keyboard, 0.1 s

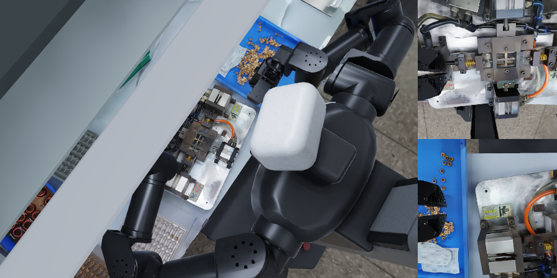R 171 1147 468, -16 98 8, -83 -18 53, 10. L -97 1136 175, 43 90 -2, 79 -39 -48, 0. Camera 1288, 0 97 23, 100 0 0

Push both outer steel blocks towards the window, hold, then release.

R> a20 r5 s7 j1 x10 L> a1 f1
